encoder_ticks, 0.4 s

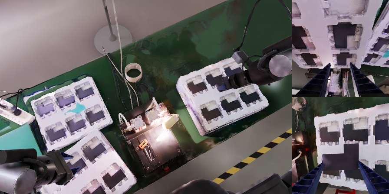R joints -1 -75 -19 -93 -91 84 -84, 341 -465 197, 33 24 -91, -10 -95 -29, 79. L joints -39 64 -23 -106 85 89 -49, 359 214 167, 1 -28 -96, 99 17 -4, 47. Camera 193 -5 997, 31 -17 -94, -47 -88 0
2040,1197,1833,993,1016,3001,1091,79,1610,2772,1791,839,3013,3062,1487,47

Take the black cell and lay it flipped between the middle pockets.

2044,1186,1885,966,1100,2969,1112,68,1589,2758,1728,830,2929,3082,1442,46
